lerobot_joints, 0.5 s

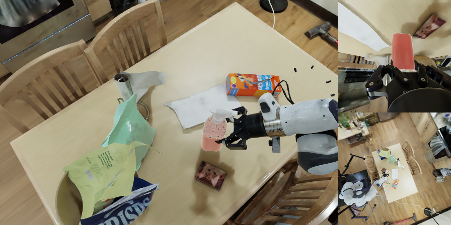R joints -41 54 27 -119 -68 205 -1, 637 65 150, 56 50 -66, -66 75 1, 68. Camera 499 395 918, 35 -29 -89, -64 -77 0
{"j1.pos": -41.3, "j2.pos": 53.6, "j3.pos": 27.0, "j4.pos": -119.1, "j5.pos": -67.8, "j6.pos": 204.6, "j7.pos": -0.9, "grip.pos": 77}

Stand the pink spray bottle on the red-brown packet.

{"j1.pos": -43.5, "j2.pos": 51.9, "j3.pos": 29.5, "j4.pos": -128.2, "j5.pos": -65.5, "j6.pos": 208.7, "j7.pos": -10.1, "grip.pos": 31}
